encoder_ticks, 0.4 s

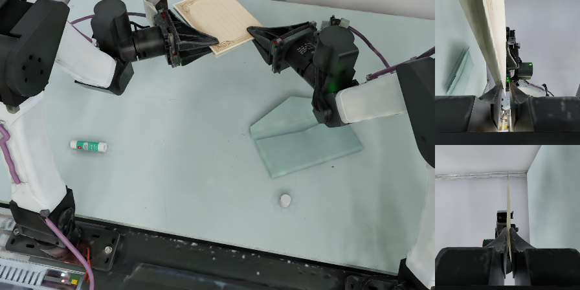R joints 29 118 58 57 -13 90, 446 22 168, 75 66 -6, -5 -3 -100, 3. L joints -6 112 46 63 55 -89, 394 105 172, 48 -88 -2, 3 0 100, 9. Camera -126 -5 689, 49 9 -87, 18 -98 0
2376,3390,2703,2692,1902,3071,3,1982,3318,2568,2767,2674,1032,9

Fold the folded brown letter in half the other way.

2369,3390,2703,2713,1899,3074,0,2038,3337,2465,2904,2573,1029,40
